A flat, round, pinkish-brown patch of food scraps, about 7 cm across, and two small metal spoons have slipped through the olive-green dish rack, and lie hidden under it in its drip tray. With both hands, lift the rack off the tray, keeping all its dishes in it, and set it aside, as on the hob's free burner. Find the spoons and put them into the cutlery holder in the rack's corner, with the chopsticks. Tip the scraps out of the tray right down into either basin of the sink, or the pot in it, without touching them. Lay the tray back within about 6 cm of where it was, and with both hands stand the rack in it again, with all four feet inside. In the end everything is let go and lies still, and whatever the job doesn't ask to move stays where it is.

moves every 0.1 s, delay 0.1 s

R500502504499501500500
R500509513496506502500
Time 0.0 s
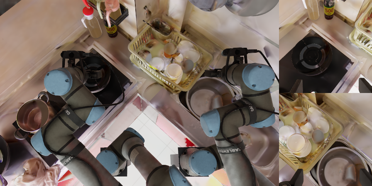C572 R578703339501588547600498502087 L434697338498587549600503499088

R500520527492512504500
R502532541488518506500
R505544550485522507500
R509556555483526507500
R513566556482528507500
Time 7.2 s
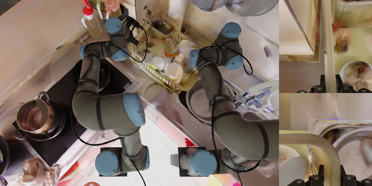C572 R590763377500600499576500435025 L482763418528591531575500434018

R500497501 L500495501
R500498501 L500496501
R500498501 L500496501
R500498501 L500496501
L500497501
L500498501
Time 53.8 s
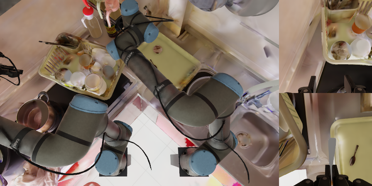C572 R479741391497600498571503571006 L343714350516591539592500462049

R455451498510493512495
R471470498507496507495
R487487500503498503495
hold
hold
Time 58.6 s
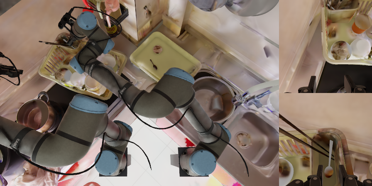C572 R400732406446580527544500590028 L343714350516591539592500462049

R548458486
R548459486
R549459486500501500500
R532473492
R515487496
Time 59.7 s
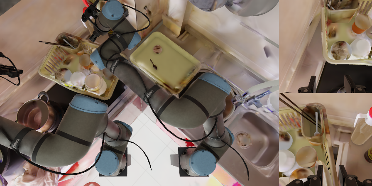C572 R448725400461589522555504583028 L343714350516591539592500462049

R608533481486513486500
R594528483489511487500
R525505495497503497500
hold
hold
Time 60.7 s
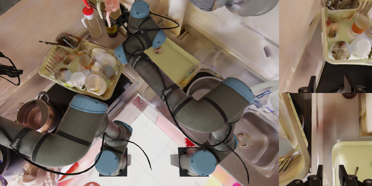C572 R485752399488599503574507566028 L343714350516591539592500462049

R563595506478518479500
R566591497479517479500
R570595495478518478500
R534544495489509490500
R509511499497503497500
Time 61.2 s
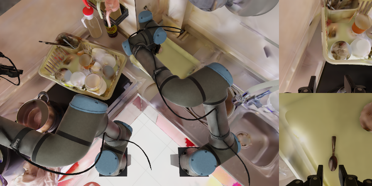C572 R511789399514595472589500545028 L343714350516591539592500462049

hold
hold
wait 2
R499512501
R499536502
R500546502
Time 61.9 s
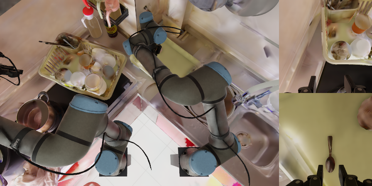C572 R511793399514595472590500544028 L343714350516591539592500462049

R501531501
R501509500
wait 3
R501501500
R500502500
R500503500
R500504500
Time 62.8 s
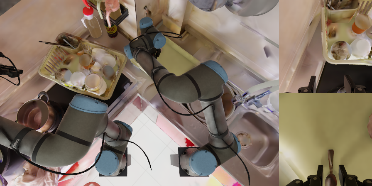C572 R511802399514595472590500544028 L343714350516591539592500462049

R500504500
R500504500
R500502500
R500502500
R500502500
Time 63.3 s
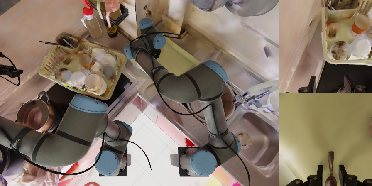C572 R511803399514595472590500544028 L343714350516591539592500462049

R500503500
R500503500
R500503500
R500500500
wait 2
R500499501
hold
R500499501500500500473
R500500500500500500473
R500500500500500500475
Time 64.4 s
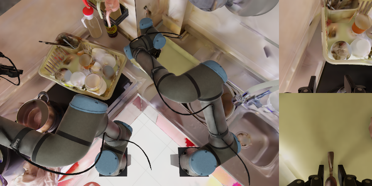C572 R511803399514595472590500544009 L343714350516591539592500462049

R500500500500500500492
R500500500500500500494
R500500500500500500494
R500500500500500500494
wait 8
R500500500500500500514
R500499500500500500507
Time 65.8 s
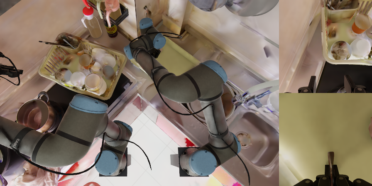C572 R511803399514595472590500544007 L343714350516591539592500462049

R500500499499500500507
R501500499498500499500
R501500498
R501500497497499499500
R501500497497499499500
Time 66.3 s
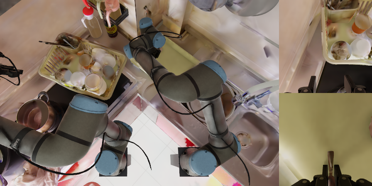C572 R511803399515594470590500544013 L343714350516591539592500462049

R501500498
hold
hold
hold
hold
R500500500500500500487
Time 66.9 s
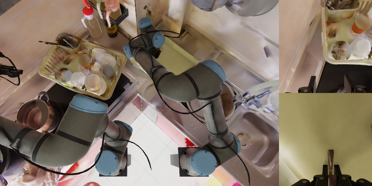C572 R512803398516593468589500545013 L343714350516591539592500462049

R500500500500500500487
R500500500500500500488
R500500500500500500495
R500500500500500500495
R500500500500500500495
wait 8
R500483500
R500466500
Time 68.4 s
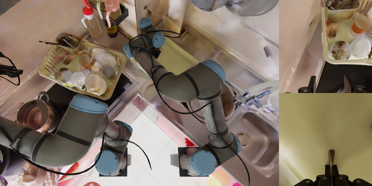C572 R512802398516593468589500545006 L343714350516591539592500462049

R494450496
R488447493502499501495
R478445486503498502495
R473444483504497503495
R470445480504497504495
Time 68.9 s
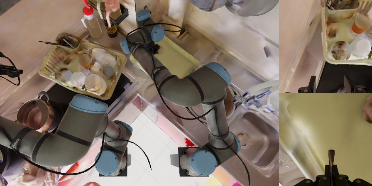C572 R506779394515595471588501547006 L343714350516591539592500462049

R470446480504497504495
R470446480504497503495
R470446480504496503495
R470445481504496503495
R471445480504497504495
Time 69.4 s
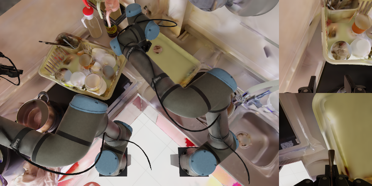C572 R493755386511597477585502552006 L343714350516591539592500462049

R470444480504497504495
R471444480504497504495
R470444481504496503495
R470445480504497503495
R480465487503498502495
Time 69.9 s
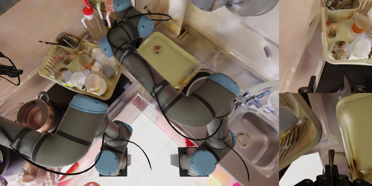C572 R479731377507598484583503556006 L343714350516591539592500462049

R491484494
R500498499
hold
hold
hold
hold
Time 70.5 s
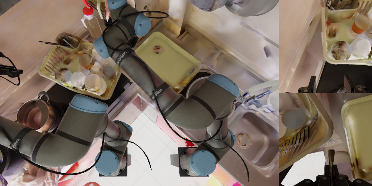C572 R477727376506599485582503557006 L343714350516591539592500462049

hold
R489501506501498502495
R461502523505494507495
R421504545511488514495
R385507559517484519495
R362507563521480522495
R406505540514486515495
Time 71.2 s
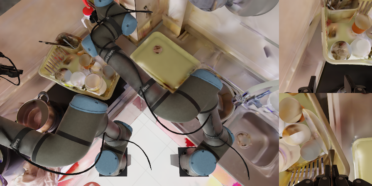C572 R436728397483598506567507574006 L343714350516591539592500462049

R406503534514485516495
R400503529516484517495
R374502533521481521495
R402502519518485517495
R439503509511490511495
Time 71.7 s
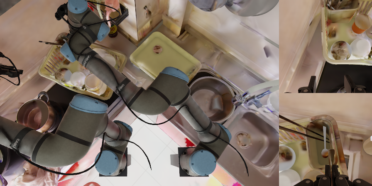C572 R395729409457588522548502588006 L343714350516591539592500462049

R473502502505495505495
R493501501
R499502500
hold
R500502500
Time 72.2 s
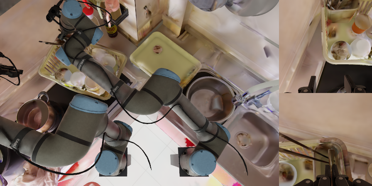C572 R388729409453585524544500590006 L343714350516591539592500462049

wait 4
R498516502
R496550504
R498581503
R502574500
R503537499
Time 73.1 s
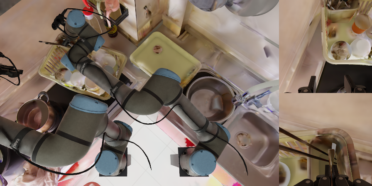C572 R388752410453585523544500590006 L343714350516591539592500462049

R502507500
R501496501
R501497501
R501496501
R501497501
R501498501
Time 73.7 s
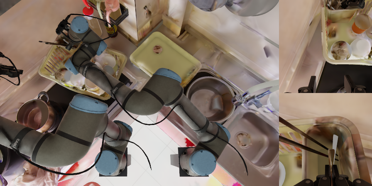C572 R388754410453585523544500590006 L343714350516591539592500462049

hold
hold
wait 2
R500500500500500500514
R500500500500500500511
R500500500500500500511
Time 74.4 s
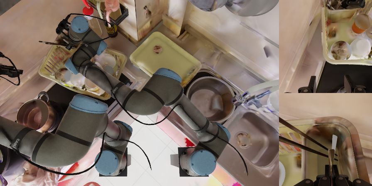C572 R388754410453585523544500590018 L343714350516591539592500462049

hold
hold
hold
hold
hold
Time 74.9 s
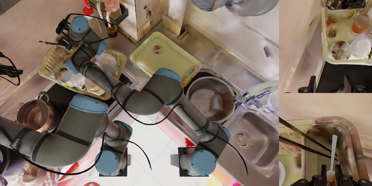C572 R388754410453585523544500590017 L343714350516591539592500462049

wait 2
R500483500
R500467500
R506454494
R512456489
R524460477499502500515
R531464469499503500515
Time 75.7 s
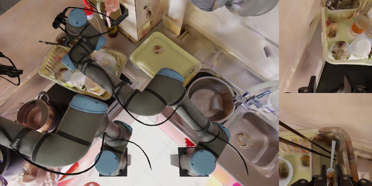C572 R392737407453585523544500590018 L343714350516591539592500462049

R536467463499503500513
R536466464500502500500
R522477477
R509490489
hold
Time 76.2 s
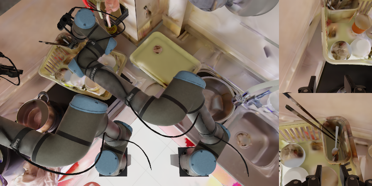C572 R405725394453585524547501588032 L343714350516591539592500462049

R499503499
R499502500
R499502500
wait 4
R503502501499501500500
R512505505498504500500
R526510511497509501500
R542514519496513501500
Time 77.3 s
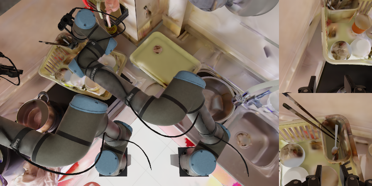C572 R408727396455586524551503586032 L343714350516591539592500462049

R557518522495517502500
R570523524494521502500
R583528522493525502500
R593532520492527502500
R603535515492529503500
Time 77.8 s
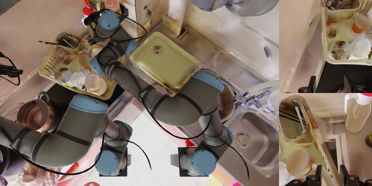C572 R439739405462587530576512564032 L343714350516591539592500462049

R610537508492531504500
R616540499492533504500
R620542489492534504500
R620543479492534504500
R619542470492534505500
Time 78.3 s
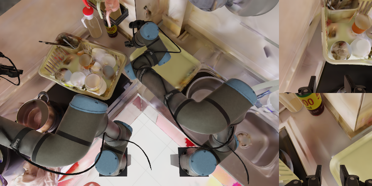C572 R491758403474590535596522516032 L343714350516591539592500462049

R615542461493534505500
R609540454494533505500
R600538448494532505500
R591535445495530505500
R581532444496527505500
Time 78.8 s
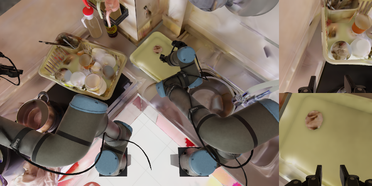C572 R539777382485592536589528465032 L343714350516591539592500462049

R569528446497524504500
R557524451497521504500
R544519458497517503500
R533513468498513502500
R520507480499508501500
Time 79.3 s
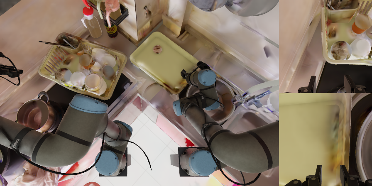C572 R564788360492593535572530437032 L343714350516591539592500462049

R509503491500503500500
R503500498
hold
hold
hold
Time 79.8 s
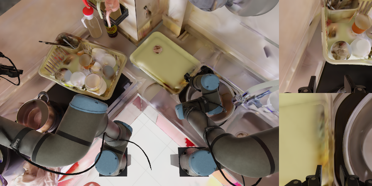C572 R565788359492593535571530436032 L343714350516591539592500462049

R499512506
R498537514
R497549516
R499533510
R500510503
hold
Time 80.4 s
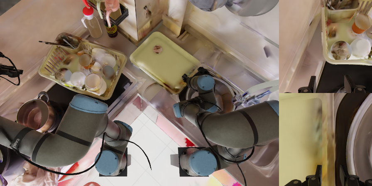C572 R565801363492593535571530436032 L343714350516591539592500462049

hold
hold
R500500500500500500469
R500500500500500500469
R500500500500500500471
R500500500500500500488
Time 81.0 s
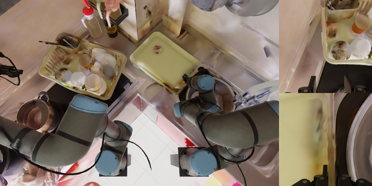C572 R565801363492593535571530436007 L343714350516591539592500462049

R500500500500500500493
R500500500500500500493
R500500500500500500493
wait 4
R500494500
R500488500
R500483500499500499493
R500483500
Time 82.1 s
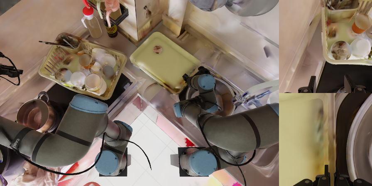C572 R565797363493594534571529436008 L343714350516591539592500462049

R500478500498500497493
R499474500497500496493
R499463501495500494493
R500456500493500493493
R501450500492500491493
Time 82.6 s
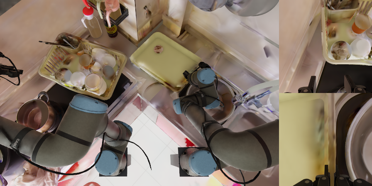C572 R565785362499596528573520434008 L343714350516591539592500462049

R501451500492500491493
R501454499493500491493
R502456498493500491493
R503459496492500491493
R505461495492500491493
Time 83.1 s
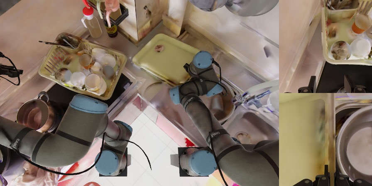C572 R566765361513598516574501433008 L343714350516591539592500462049

R505463494492500491493
R506463494492500491493
R507464494492500491493
R508465493492500491493
R509468492492500490493
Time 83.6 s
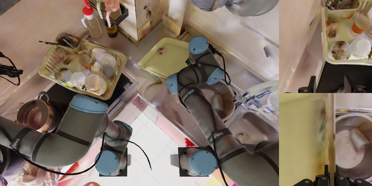C572 R570748358527596503573482434008 L343714350516591539592500462049

R511468491492500491493
R513470490492501491493
R513470489492501491493
R515471488492501490493
R515470487492500491493
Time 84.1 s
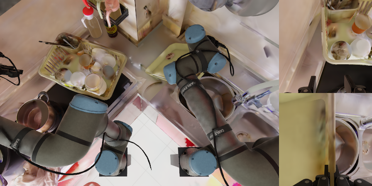C572 R576734353541591490568463437008 L343714350516591539592500462049

R519469484491500492493
R520467482491500493493
R525466479490500493493
R526466477490500493493
R527467476490500493493
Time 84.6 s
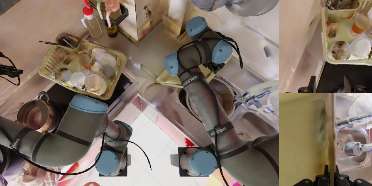C572 R587718343552582476562444445008 L343714350516591539592500462049

R526468476490500494493
R525470478490500494493
R524472480490499494493
R522475482490499493493
R521477482490499493493
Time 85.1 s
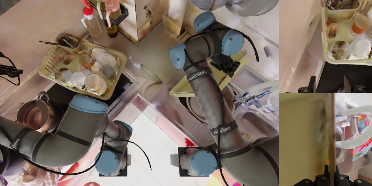C572 R597705333560572464556431455008 L343714350516591539592500462049

R519479484490499493493
R517480485490499493493
R514482489490499492493
R511484491490499492493
R507488496491498491493
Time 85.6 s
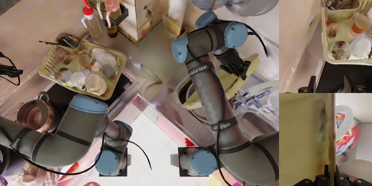C572 R604697327568558454548418468008 L343714350516591539592500462049

R504489498491498492493
R501491501492498491493
R499492503492499491493
R496494505492498491493
R495494507492498491493
